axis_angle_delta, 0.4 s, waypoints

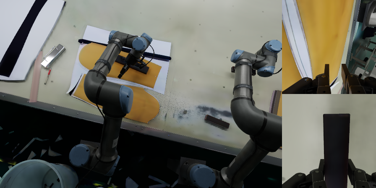R 710 -604 86, -2 0 -100, -100 1 2, 38. L 529 224 97, -69 47 -54, -60 4 80, 21. Camera 84 10 1261, 28 5 -96, 16 -99 0

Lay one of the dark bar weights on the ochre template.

right position: -5.6 12.2 2.9; rotation: 0.03 -0.38 -0.93 1.6; gripper: 0.0
left position: -0.5 9.1 12.3; rotation: -0.29 -0.85 0.44 16.8; gripper: 2.1
